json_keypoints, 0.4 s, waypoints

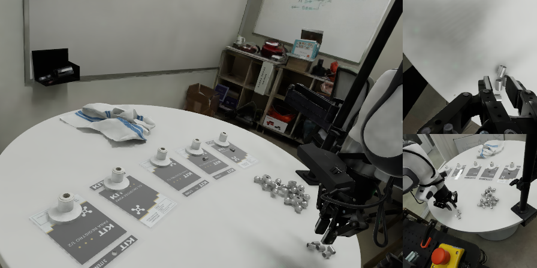R 332 -89 56, -2 1 -100, 65 -76 -2, 25. Camera 380 460 403, 43 -81 -41, -80 -55 25
{"arm": {"points": [335.0, -89.5, 175.8, 317.6, -71.6, 56.2, 347.2, -105.9, 55.4]}}

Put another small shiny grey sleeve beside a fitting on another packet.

{"arm": {"points": [345.3, -93.1, 169.8, 331.4, -75.2, 49.9, 359.8, -110.5, 49.8]}}
